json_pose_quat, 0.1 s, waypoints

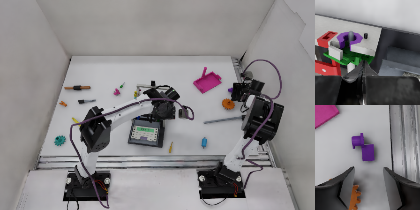R 449 -480 48, 78 -5 -62, -3 -100 3, 48. L 283 -33 105, 22 -23 -95, -97 3 -23, 0. Camera -170 -14 946, 53 -1 -85, -1 -100 0
{"right": {"position": [0.449, -0.480, 0.048], "rotation": [0.023, 0.900, -0.007, 0.435], "gripper": 0.048}, "left": {"position": [0.283, -0.033, 0.105], "rotation": [0.001, -0.676, 0.719, -0.160], "gripper": 0.000}}

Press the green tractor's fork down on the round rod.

{"right": {"rotation": [0.019, 0.901, -0.004, 0.434], "gripper": 0.049}, "left": {"position": [0.280, -0.031, 0.092], "rotation": [-0.006, -0.674, 0.724, -0.149]}}
